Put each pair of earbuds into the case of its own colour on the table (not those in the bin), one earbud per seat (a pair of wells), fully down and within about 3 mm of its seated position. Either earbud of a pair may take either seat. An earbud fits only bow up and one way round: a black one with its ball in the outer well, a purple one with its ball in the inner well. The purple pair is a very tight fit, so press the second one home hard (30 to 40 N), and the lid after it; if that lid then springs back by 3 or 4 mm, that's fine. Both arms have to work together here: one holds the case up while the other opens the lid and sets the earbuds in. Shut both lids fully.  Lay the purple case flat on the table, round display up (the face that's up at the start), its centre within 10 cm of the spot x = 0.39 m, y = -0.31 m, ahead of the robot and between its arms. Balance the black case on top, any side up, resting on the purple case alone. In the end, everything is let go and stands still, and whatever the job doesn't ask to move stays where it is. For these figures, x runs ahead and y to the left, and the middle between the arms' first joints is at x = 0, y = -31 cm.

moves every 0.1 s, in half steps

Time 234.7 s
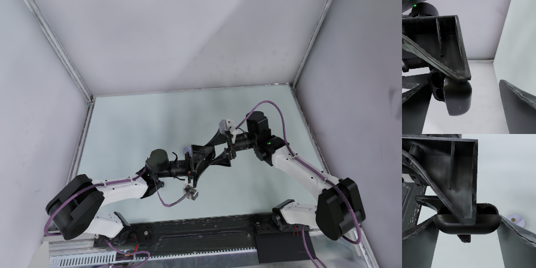C557 R501681348402518489489499599068 L506684347600503509498600496082

R502506498 L498482504506498495500
R502506498 L500482502506498495500
R502506498 L500484502506500495500
R502504498 L500484500506500495500
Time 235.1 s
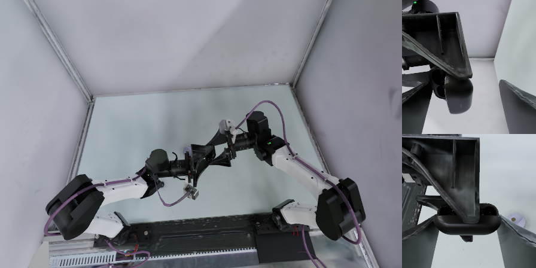C557 R501681348402518489489500599068 L506684348599502510498600496082

R500504498 L500486498506502497500
R500504498 L500490496
L500494496
L500496496
